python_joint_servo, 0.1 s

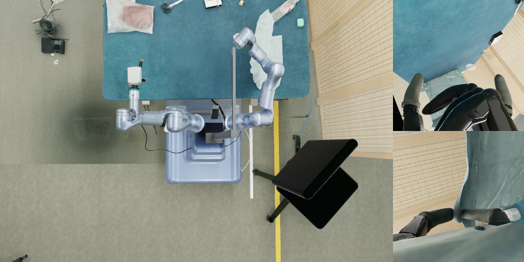R joints 96 -67 70 -57 82 106 119, 435 -210 381, 6 -94 -33, 16 33 -93, 8, tips 0 100 110, -14 113 139, -27 84 109, -35 83 78, -49 86 64. L joints -3 -61 -3 -94 89 88 -1, 320 411 205, 47 -67 -57, 85 18 50, 98, tips 30 66 140, 39 151 145, 49 71 98, 49 79 70, 61 81 55. Camera -123 196 1939, 4 -6 -100, -1 -100 6
right.servo_j([1.683, -1.168, 1.217, -0.988, 1.429, 1.849, 2.080])
right.gripper.move(0.008)
right.move_thumb(0.000, 0.100, 0.110)
right.move_index(-0.014, 0.113, 0.139)
right.move_middle(-0.027, 0.084, 0.109)
right.move_ring(-0.035, 0.083, 0.078)
right.move_little(-0.049, 0.086, 0.064)
left.servo_j([-0.053, -1.066, -0.060, -1.648, 1.549, 1.530, -0.026])
left.gripper.move(0.098)
left.move_thumb(0.030, 0.066, 0.140)
left.move_index(0.039, 0.151, 0.145)
left.move_middle(0.049, 0.071, 0.098)
left.move_ring(0.049, 0.079, 0.070)
left.move_little(0.061, 0.081, 0.055)

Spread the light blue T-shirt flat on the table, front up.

right.servo_j([1.695, -1.255, 1.239, -1.009, 1.427, 1.749, 2.167])
right.gripper.move(0.000)
